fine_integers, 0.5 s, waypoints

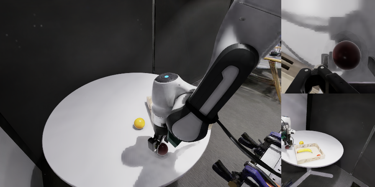R 477 255 42, -1 1 -100, -13 99 1, 71. Camera 220 526 585, 68 -46 -57, -59 -81 -4
47666,25514,4203,2034,-31296,-86,7089

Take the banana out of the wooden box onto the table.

53438,16102,11698,-3566,-31155,-13,6525
